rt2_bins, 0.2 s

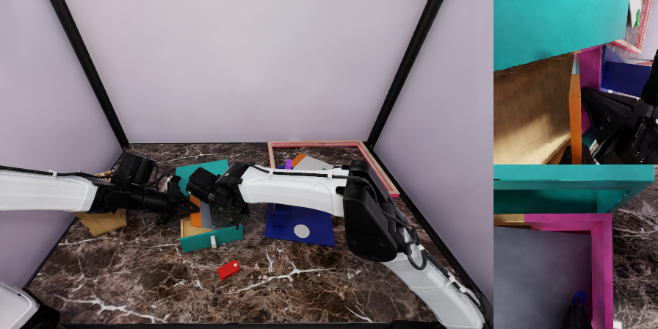R 299 55 44, 42 4 -91, 22 -97 5, 0. L 282 152 97, 20 -78 -60, 14 -58 80, 5. Camera -89 1 581, 76 1 -65, 0 -100 -1

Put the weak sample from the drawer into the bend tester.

0 123 128 139 129 128 128 255 128 128 128 127 127 127 254
